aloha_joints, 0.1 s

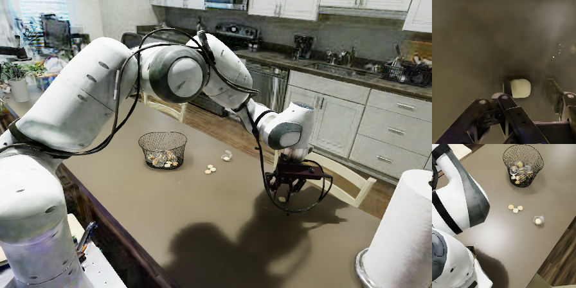R joints -5 46 -9 -88 10 131 -60, 683 -143 18, -3 2 -100, -69 73 3, 44. Camera -36 -500 625, 64 61 -47, 71 -70 5
[-0.080, 0.795, -0.157, -1.530, 0.171, 2.286, -1.055, 0.50]

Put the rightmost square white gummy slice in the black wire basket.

[-0.084, 0.839, -0.153, -1.499, 0.170, 2.327, -1.062, 0.50]
